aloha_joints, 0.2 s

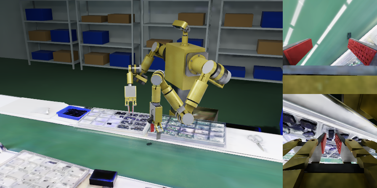R joints -67 74 -153 122 30 -86 0, 384 -104 43, 14 48 -87, -96 28 -1, 23. L joints -121 -83 108 -117 -26 143 -33, 408 429 113, 0 -1 -100, -1 -100 1, 83. Camera 958 1672 870, -33 -88 -34, -94 35 0
[-2.114, -1.452, 1.884, -2.043, -0.452, 2.491, -0.580, 1.00, -1.170, 1.299, -2.673, 2.131, 0.522, -1.497, 0.008, 0.28]

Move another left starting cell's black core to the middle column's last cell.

[-2.114, -1.452, 1.884, -2.043, -0.452, 2.491, -0.580, 1.00, -1.191, 1.303, -2.670, 2.124, 0.507, -1.492, 0.001, 0.28]
